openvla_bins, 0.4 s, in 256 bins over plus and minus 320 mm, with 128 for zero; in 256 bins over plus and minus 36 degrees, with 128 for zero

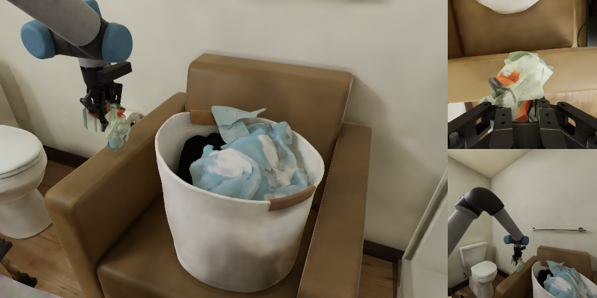R -327 -91 895, 0 83 56, -47 49 -73, 20. Camera 467, 0 -83 -56

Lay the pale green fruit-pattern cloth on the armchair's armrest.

128 136 133 128 128 128 0
